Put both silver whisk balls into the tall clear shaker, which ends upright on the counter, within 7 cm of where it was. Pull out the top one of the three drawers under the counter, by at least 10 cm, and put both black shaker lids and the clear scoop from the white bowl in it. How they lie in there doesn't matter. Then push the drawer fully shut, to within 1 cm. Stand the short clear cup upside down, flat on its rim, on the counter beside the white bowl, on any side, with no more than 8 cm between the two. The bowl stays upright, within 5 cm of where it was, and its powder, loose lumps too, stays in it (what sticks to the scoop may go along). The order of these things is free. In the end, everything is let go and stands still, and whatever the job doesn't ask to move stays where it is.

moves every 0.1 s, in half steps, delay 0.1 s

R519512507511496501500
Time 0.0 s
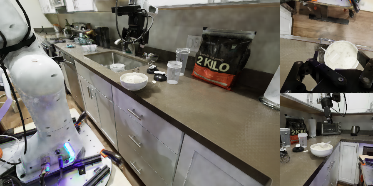C529 R490539416485597481425501566088e418452343

R539524513524494500500
R561538520538490500500
R574548522545488502500
R560540516537488502500
R561542517538488500500
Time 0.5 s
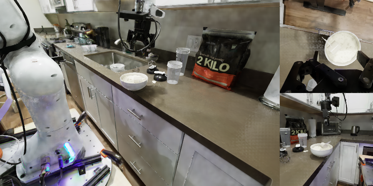C529 R498544419486599497422491562088e420452343

R565542524543486496500
R551534521536488498500
R557538518538488495500
R564540523544488492500
R550530519534490493500
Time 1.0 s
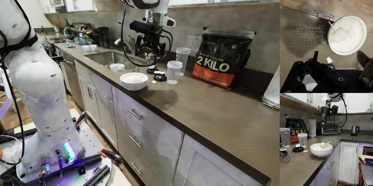C529 R510551422487597519418479553088e424452344

R553534517537490491500
R557536524542488486500
R564538529548488481500
R568544525549488477500
R568542522548488473500
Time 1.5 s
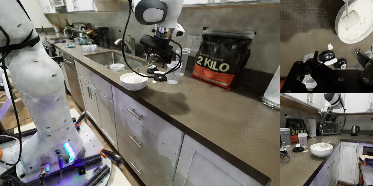C529 R521557426492589544414472541088e429452345

R566540519547490468500
R563538519544492465500
R561536517543494464500
R560534516543494464500
R560534516542496462500
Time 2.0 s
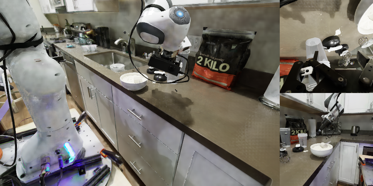C529 R532563430504571570407476529088e437454350

R561532517543494464500
R561528520541494465500
R553518514531494472500
R553516511527496473500
R549510512525496477500
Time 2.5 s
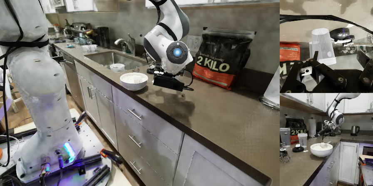C529 R540569433513550586403487522088e446457357

R545508514524498479500
R542508511521498481500
R534506507515498484500
R529506506513498485500
R529504506513500485500
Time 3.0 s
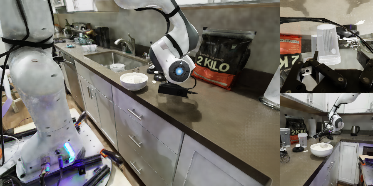C529 R545571435516538591402493520088e454460362

R529504506516500485500
R531504504516500485500
R527504503513500488500
R523504501508500490500
R517500501505500493500
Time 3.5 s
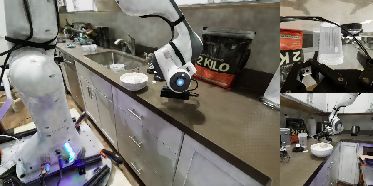C529 R548573435517529594402497519088e458463364

R513496502503500494500
R513492502503500494500
R511494501503500494500
R508496500
R506500500
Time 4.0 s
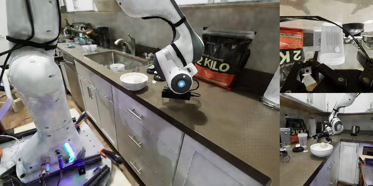C529 R549572436517528594402499519088e459464365

hold
hold
hold
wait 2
R504506526
R509514554
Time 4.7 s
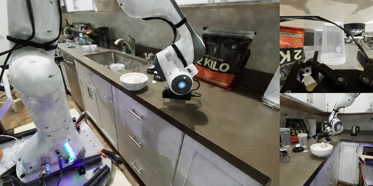C529 R550572436518527595402500519088e460464366

R513524580
R515534594
R513532571
R515532564494500500500
R518530559494502500500
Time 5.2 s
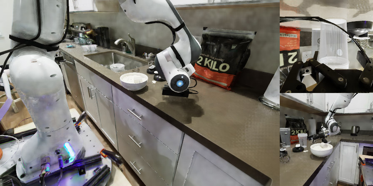C529 R551575449517525595402499518088e463468371

R518528562494502500500
R518530567493502498500
R513526550493502498500
R508520530494502500500
R506514513494502500500
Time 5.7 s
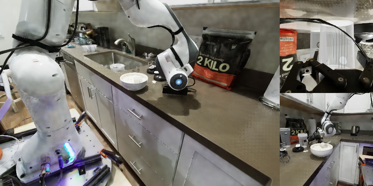C529 R553578459517525595402500518088e465472376

R506510503494502500500
R506506500494502500500
R503506500494502500500
R501504501
R497502503
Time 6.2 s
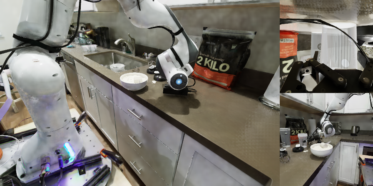C529 R554579460518526595402500519088e466473377

R497500503499500501460
R496500501499500501460
R499498499500500503460
R499498499500500503460
R499498499500500503460
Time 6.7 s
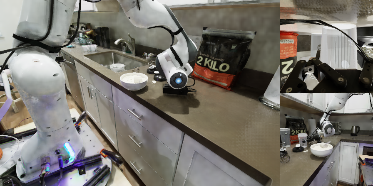C529 R554580460518527594402501519080e466473378

R499498499500500503460
hold
hold
hold
hold
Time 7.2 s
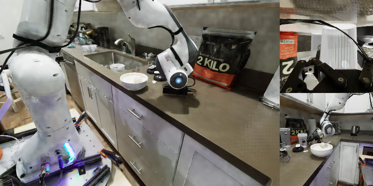C529 R554580460518527594402500519080e466473378

R497476494
R498454489
R499428463
R500410441
R499414428
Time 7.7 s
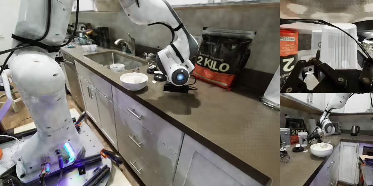C529 R555575459518528594402500519080e464471376

R494424427
R488450448
R483472469
R481488488
R483496494
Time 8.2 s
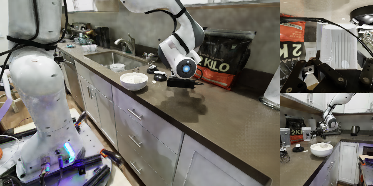C529 R557564449519528594402500520080e459465369

R486496496
R487494498
R490492498
R492492500
R494492500
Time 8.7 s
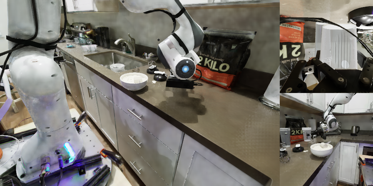C529 R555565449518529594402500519080e459464368

R496496498
hold
hold
hold
R504500499
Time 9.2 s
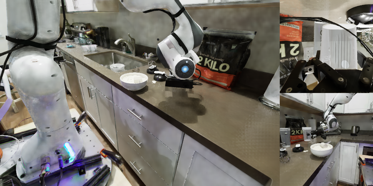C529 R554564449518528594402499519080e458464368

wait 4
R503502500506508524490
R503502500510516550490
R503502500518528592490
R501502501523536617490
R500502503518530597490
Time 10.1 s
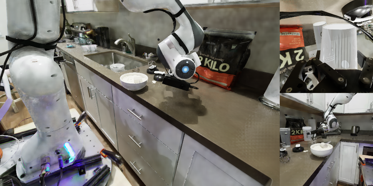C529 R555564448518527594407473526080e458464367

R500502506520532609490
R501502504523536617490
R501502504518530597490
R503502503519532607490
R503502503521536619490
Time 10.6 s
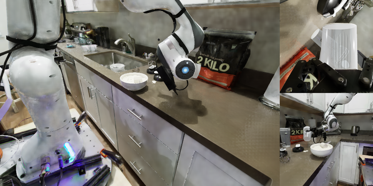C529 R555564448518527595449420532080e459464367

R503502503516530599490
R503502503517534608490
R503502503520536617490
R503502503515530597490
R503502503517534608490
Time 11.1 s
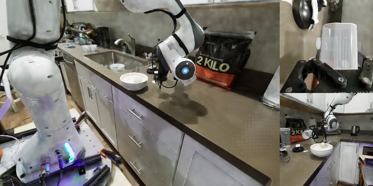C529 R554564448517526595516404524080e459464366

R503504503518536618490
R503502503514530598490
R503502503515532603490
R504502502517534614490
R486504478524528595490
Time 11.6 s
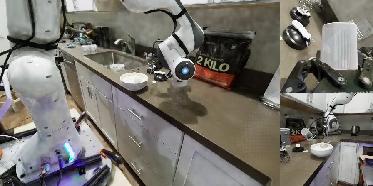C529 R554564448517526595573432506080e459464366

R468504453528520567490
R467504454522514539490
R459502443527512530490
R453496440531512526490
R449494435534512523490
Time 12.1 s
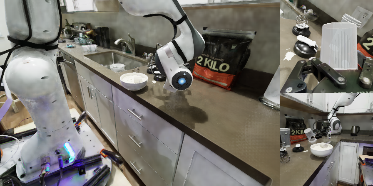C529 R550566441517519597591460492080e460464363

R447494427534514523490
R446496422536514522490
R447494424534514520490
R449496422536514519490
R450498421536514519490
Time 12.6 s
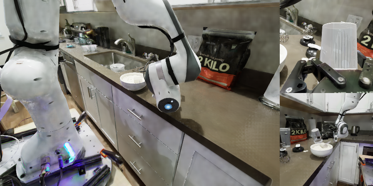C529 R539565428520501598595475481080e462463358

R453504424533512519490
R454512423533512519490
R454518426533510519490
R457520431529508517490
R471520450521506514490
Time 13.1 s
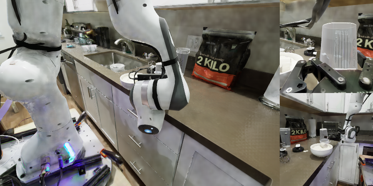C529 R528564413527481594595490471080e467466354

R483534469515504511490
R491540484511502509490
R493546493508500506490
R496548496507500505490
R502540496504500504490
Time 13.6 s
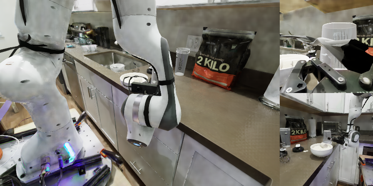C529 R524568408531474592595497468080e474471353

R506536500
R511532503
R511530506
R512530508
R512532508
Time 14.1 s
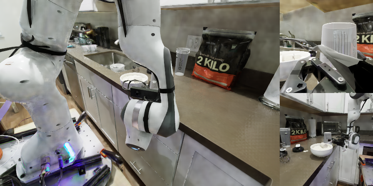C529 R523572408531473591595498467080e478475354

R511530506
R513524505
R513520502
R513516502
R513514502
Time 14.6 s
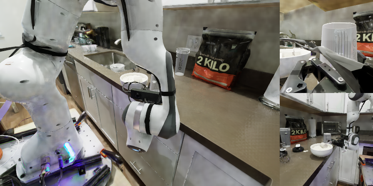C529 R523574408530473591595498468080e480477355

R513514502
R510514502
R508510500501500501514
R506506500501500501508
R506502500501500501508
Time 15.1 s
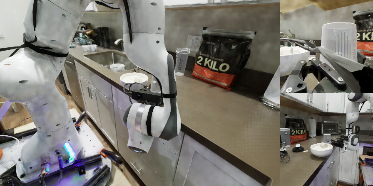C529 R524576408530473591595499468083e482478355

hold
hold
hold
hold
hold
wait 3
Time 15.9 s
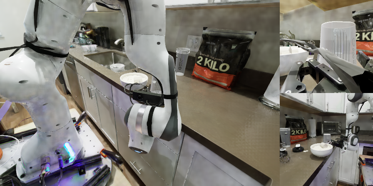C529 R525576409530473591595499468088e482479354

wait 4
R489498473
R479496444
R476494438
R467488422497502497500
R462482419496500493500
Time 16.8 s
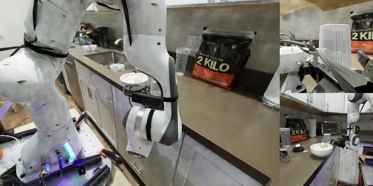C529 R524576402531473591595500467088e482479352

R457478417496500490500
R464456449487502477500
R474436480479506465500
R478416512473506455500
R479408527467504452500
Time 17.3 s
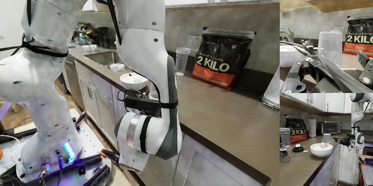C529 R521572390533475591593491464088e478475346

R476406533464504452500
R474406531463506450500
R475408528464508449500
R473408527464508449500
R475410526464508449500
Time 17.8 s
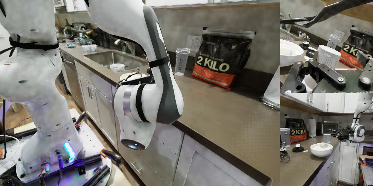C529 R522558395531484594584459465088e455460344

R475412526466510447500
R476414527466508447500
R477420529466508447500
R483428535466506447500
R488434538467506446500
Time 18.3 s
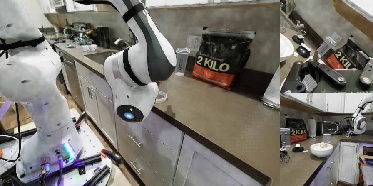C529 R521543399532494595567431473088e427453338

R494446544467502446500
R498456548467500446500
R504468553467498446494
R513474556467496446494
R522484561467494446493
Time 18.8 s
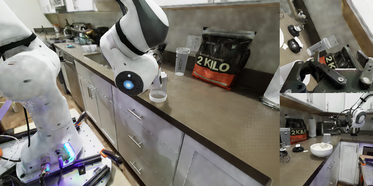C529 R521534407532501595542410487084e412453335

R529490565466492447500
R533500570466490447494
R539508573466488447500
R544516576466486447493
R549520577464486449500
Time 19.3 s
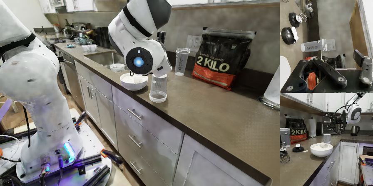C529 R525531418529509595514401506075e412453337

R551524580464486449494
R551522580466486450500
R550522582467484449493
R551522580466484447500
R551522580466484447494
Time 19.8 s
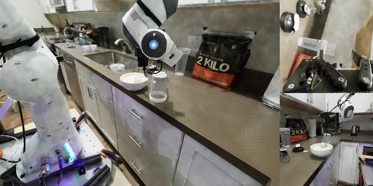C529 R531532431525520595485404524067e421452343

R551522580466484447500
R551522580466484447493
R551522580466484447500
R550524579464484446494
R550524579464482446500
